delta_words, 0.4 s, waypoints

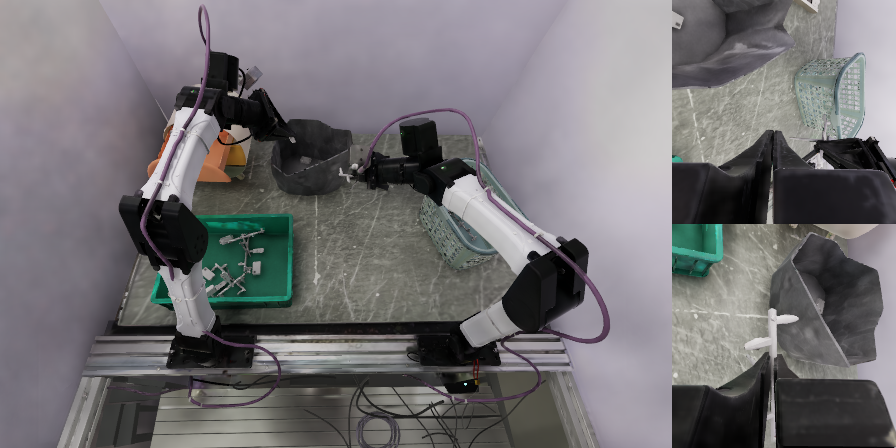R 68 595 489, -84 46 30, 3 -50 86, 6. L -91 552 586, 65 57 50, 66 -75 0, 4. Camera 852, 3 86 51, 100 -4 0

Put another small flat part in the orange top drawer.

R right 147 up 44 near 2 tipnear 20 cw 38 tipleft 3 close 5 L left 160 down 3 away 10 tipaway 9 ccw 11 tipleft 33 close 4
